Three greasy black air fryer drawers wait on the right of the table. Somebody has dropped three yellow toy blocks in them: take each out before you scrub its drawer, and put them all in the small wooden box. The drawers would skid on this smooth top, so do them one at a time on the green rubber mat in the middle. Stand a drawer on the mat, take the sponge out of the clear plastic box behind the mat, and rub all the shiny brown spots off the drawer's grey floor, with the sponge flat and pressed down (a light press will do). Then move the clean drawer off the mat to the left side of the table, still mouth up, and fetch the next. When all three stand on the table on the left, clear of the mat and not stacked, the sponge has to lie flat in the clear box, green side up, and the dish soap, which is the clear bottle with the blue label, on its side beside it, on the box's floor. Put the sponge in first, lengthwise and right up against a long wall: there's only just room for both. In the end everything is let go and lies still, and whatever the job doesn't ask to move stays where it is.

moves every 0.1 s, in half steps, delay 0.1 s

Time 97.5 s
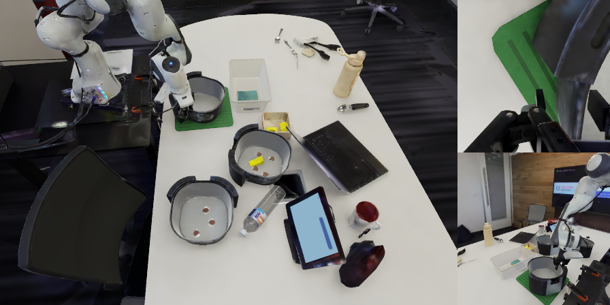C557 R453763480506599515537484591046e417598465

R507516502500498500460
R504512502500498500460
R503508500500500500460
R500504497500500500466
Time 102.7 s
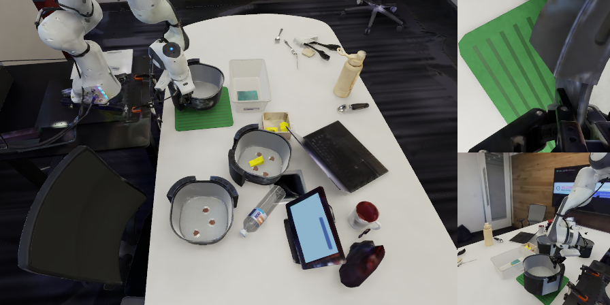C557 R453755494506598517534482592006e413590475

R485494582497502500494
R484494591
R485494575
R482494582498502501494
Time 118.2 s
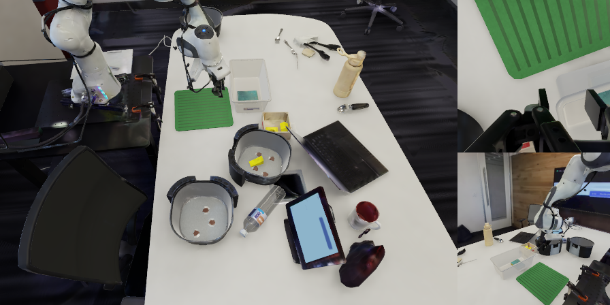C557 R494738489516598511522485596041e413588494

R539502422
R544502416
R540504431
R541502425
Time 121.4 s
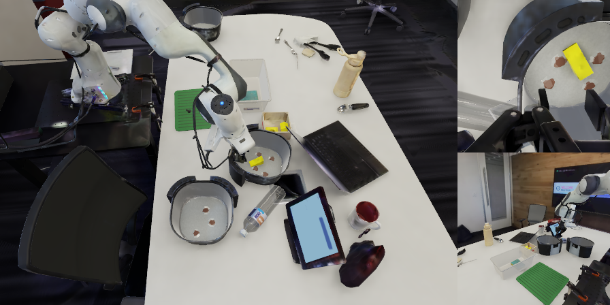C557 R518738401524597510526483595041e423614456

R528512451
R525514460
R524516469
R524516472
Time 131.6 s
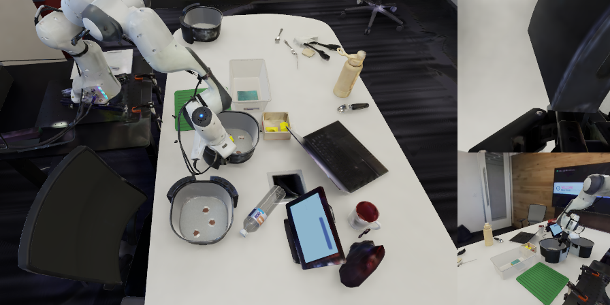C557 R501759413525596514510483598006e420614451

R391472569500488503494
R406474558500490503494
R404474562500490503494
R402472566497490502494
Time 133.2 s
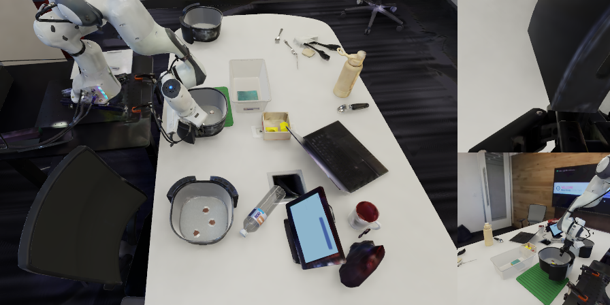C557 R471757449523595519493482598006e408598450

R451476591495488504494
R455478573495490504494
R460478576495490504494
R465480580495490504494
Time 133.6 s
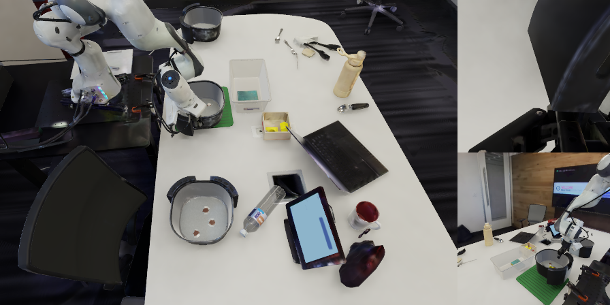C557 R469756461522595520488482598006e408598451

R470482589495490504494
R471484573495494504494
R475504572495494504494
R478522573495496504494
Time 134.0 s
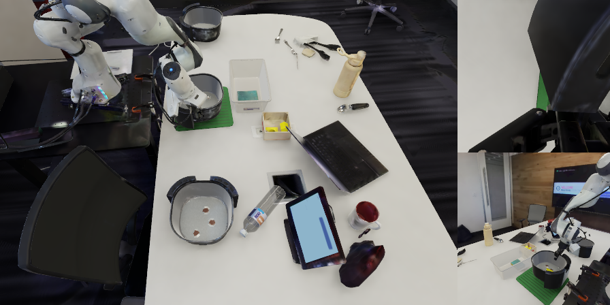C557 R469755472522595522483482597006e409598453

R479526554495498504494
R478536540496500505494
R480540523
R486534511
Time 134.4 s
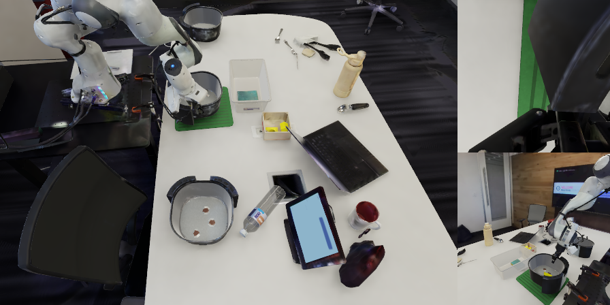C557 R468759480520596521481482597006e413601454

R491528505
R490524503
R488520501
R487520503
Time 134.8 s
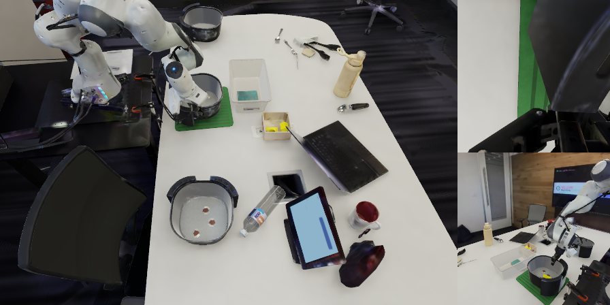C557 R468763480520596521483482597006e415606451

R485520504
R485514504
R484510502
R484504502496496501530
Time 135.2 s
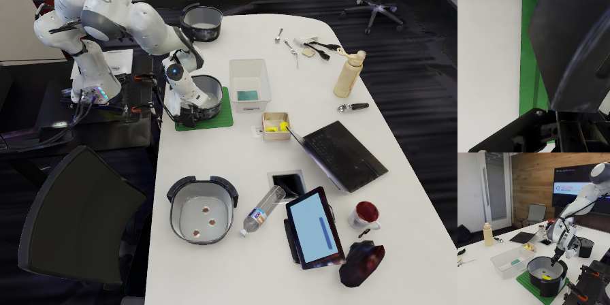C557 R468765480520596521484482597006e416608450

R484502502496496501530
R484502502496496501529
R479504499496496501519
R476504498495498504510
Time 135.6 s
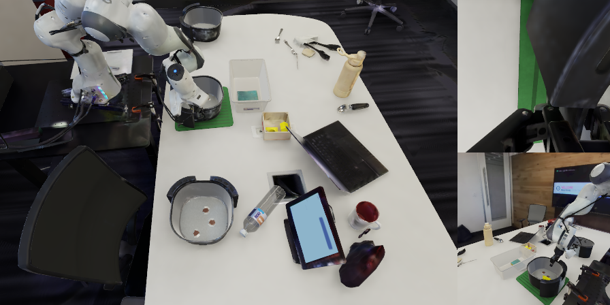C557 R469765481521595521483482597030e416609450

R476504498
R480504497
R488500497
R496498498
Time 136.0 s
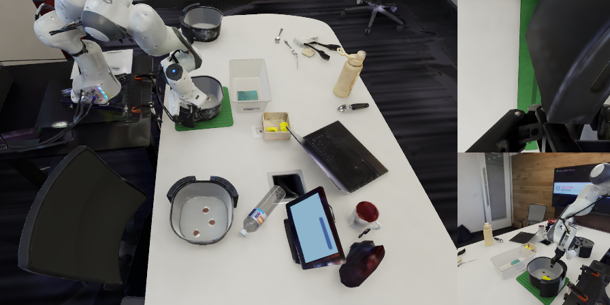C557 R467766481520596521483483597036e416609451

hold
R503496500
hold
hold
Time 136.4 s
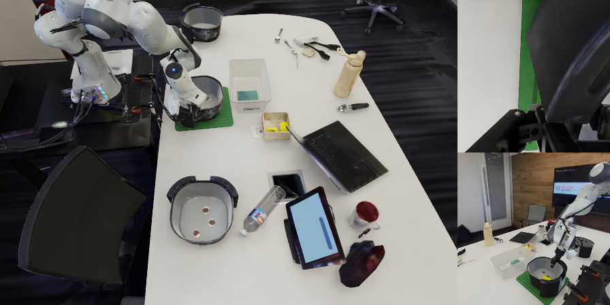C557 R466765480519596519482484597036e416608452

R494478495
R488454491
R482410483
R475374481
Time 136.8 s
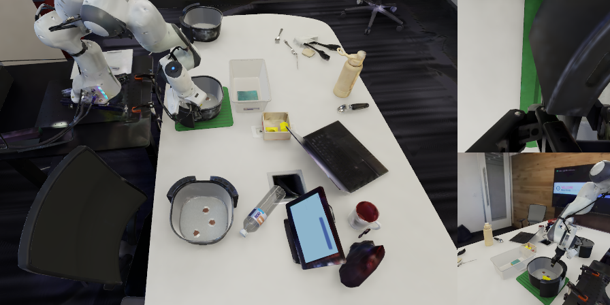C557 R466763480520596518482485597036e415604454

R476362488503496500500
R474362500500494500500
R473392531492480503505
R471424558486470505505
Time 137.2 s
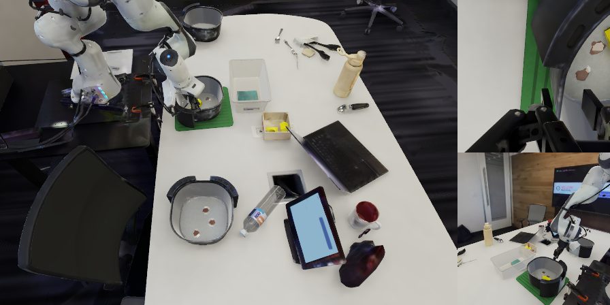C557 R465746477520596518480486597036e405589464

R474456578482460509508
R477476588480454510500
R479488584480452510508
R481494577483452511500
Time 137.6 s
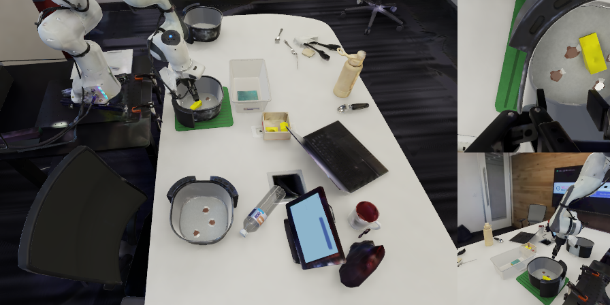C557 R462739489512599511459495591045e400579483

R483498551489466509500
R486502541490470510500
R487504533490472510500
R489504531490472510500
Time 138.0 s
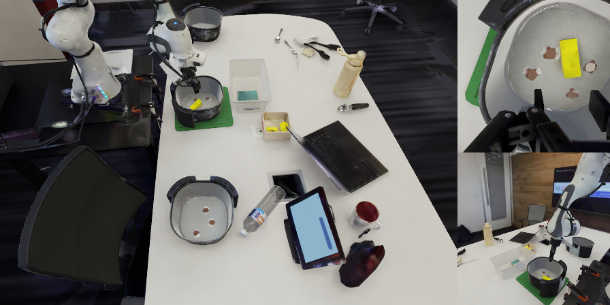C557 R460738497508599507445499584049e399578492

R492504529493476508500
R494504525495480506507
R496504518496482508507
R498504514496484508505
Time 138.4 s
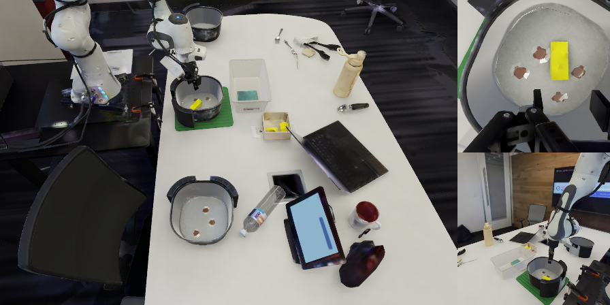C557 R458738503505600503435501576056e398577497

R501504514496486508500
R504504515496486508500
R505504516496486508500
R506504511496488505500
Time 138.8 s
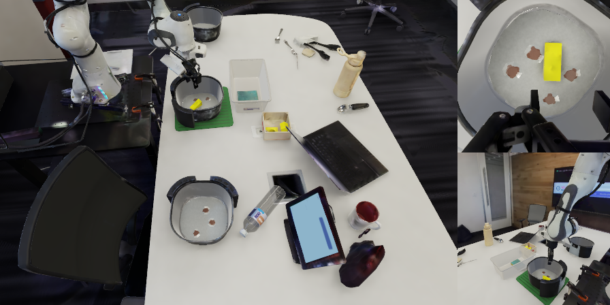C557 R457738505502600501431501573055e398577499

R506504505498492504500
R507506500498496504500
R506506495
R506506495
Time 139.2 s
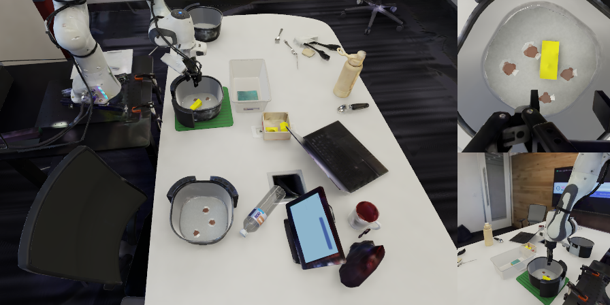C557 R457738506502600500429501571055e397577500

R508506497
R508506497
R506506498
R503508498
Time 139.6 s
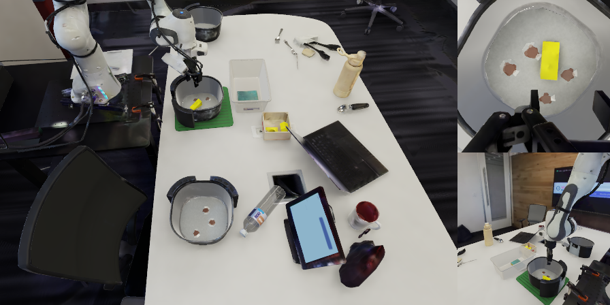C557 R458738506501600500429500570055e398577500

R500508497
R500508497
R500506497
R502502499
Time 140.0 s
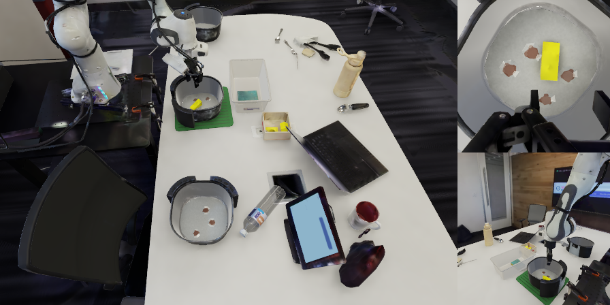C557 R458739506500600500429500570055e398578500

hold
hold
hold
hold
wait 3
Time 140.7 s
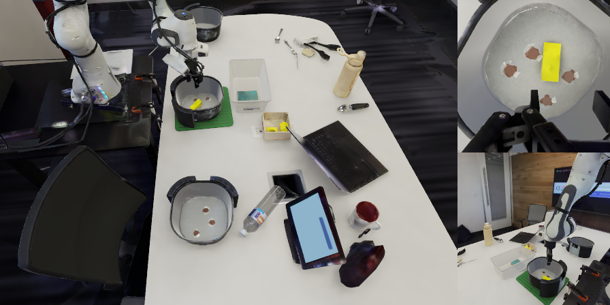C557 R458739506500600500429500570055e399578500

R500526500
R500554500
R500584497
R502606499
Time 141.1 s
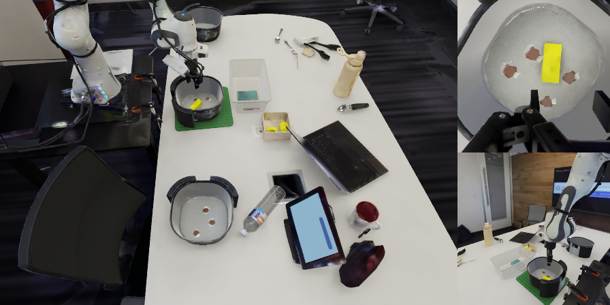C557 R458741506500600500428500569055e401580500

R503616500
R505596504
R508592504
R508584504
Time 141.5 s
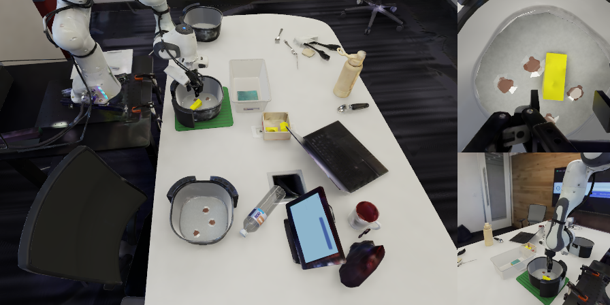C557 R457755505499600499428500569055e413589501

R508578504
R507572502
R505558504
R505548504
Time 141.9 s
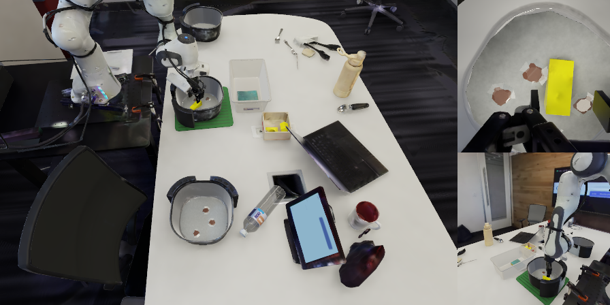C557 R457765505499600500428500569055e421597501

R506540505
R505534504
R505530504
R502528503
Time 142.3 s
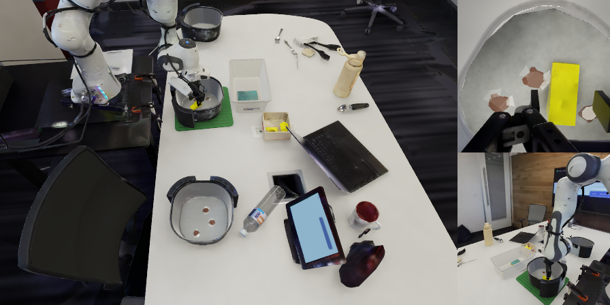C557 R458770505499600500428500569055e425602502

R502528503
R502528503
R501524502
R501518502
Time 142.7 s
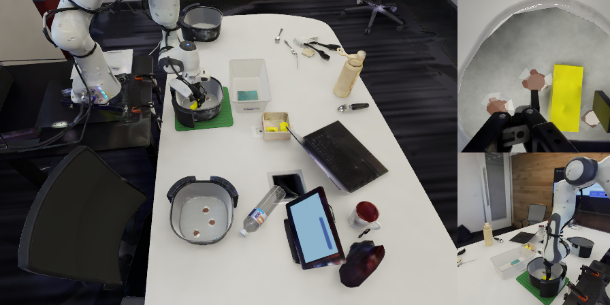C557 R458772505499600500428500569055e426604502

R501512502
R500508503
R500506503
R500506503
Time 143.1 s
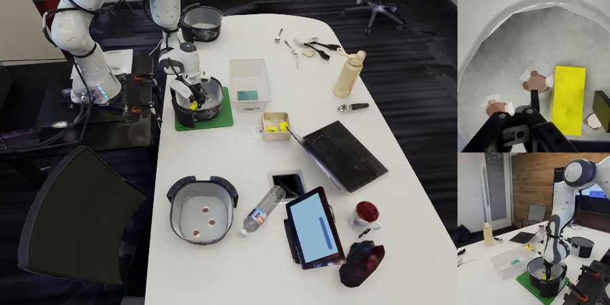C557 R458774505499600500428500569055e427606502

R498504501
R500502500500504500460
R500500500500502500460
R502500499500502500460
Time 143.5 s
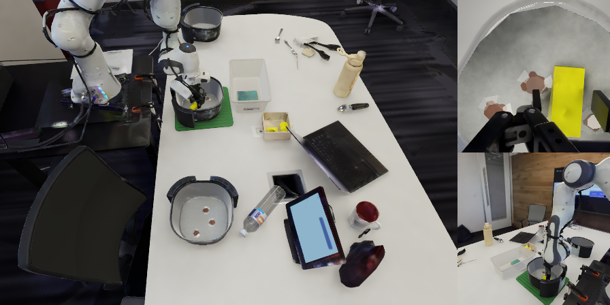C557 R458774505500600500429500570048e427606502

R500500500500500500460
R500500500500500500467
R500500500500500500471
R500500500500500500471
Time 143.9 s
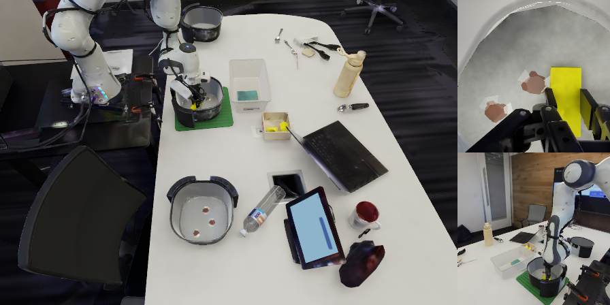C557 R458774505500600500429500570028e427606502

R500500500500500500472
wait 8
R500474500
R500448500
R500404500
R494362499
R486330498
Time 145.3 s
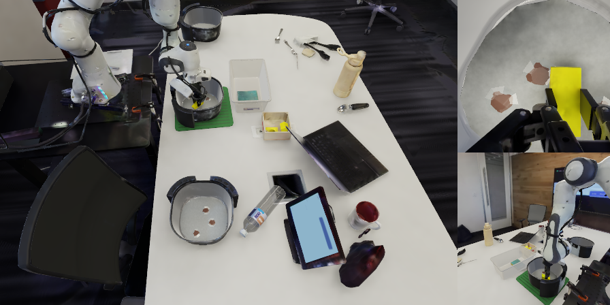C557 R460770506502600500429501570028e425603501

R479358496
R474352492
R493368485500506503490
R519372478500512503490
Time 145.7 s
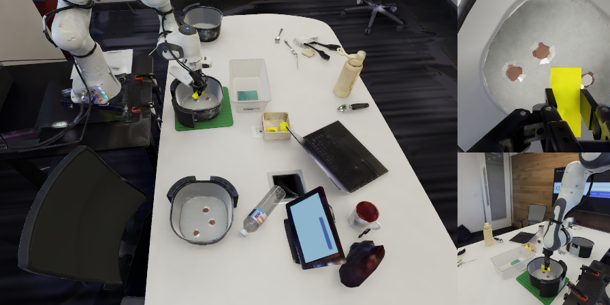C557 R462751506502600501429501570028e412588500

R545404470501518502490
R561434468501522502490
R572464469503526500490
R553484477501522502490
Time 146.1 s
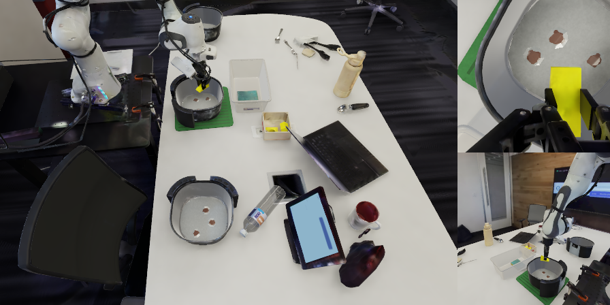C557 R470738502504600502433501574028e403581497

R558496478501522502490
R567502476502522503490
R580506473502524503490
R566506477501520504490
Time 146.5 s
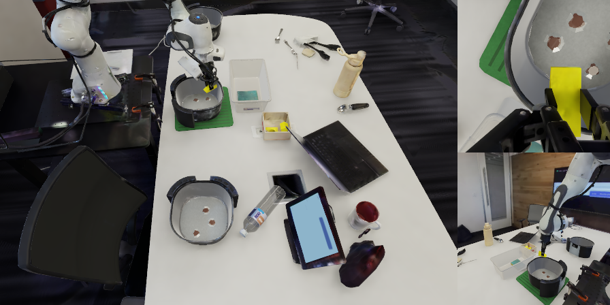C557 R480736498506600503440501580028e406582496

R568508477502522503490
R573508477502524503490
R583506474502526503490
R567504479502522503490
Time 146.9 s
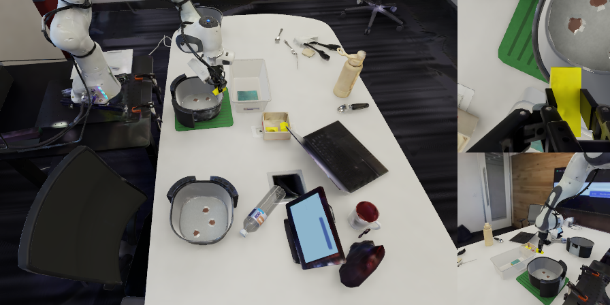C557 R491737494508600504447500585028e411586495

R570504476502522503490
R574506475502522503490
R585504472504524502490
R568504477502520503490
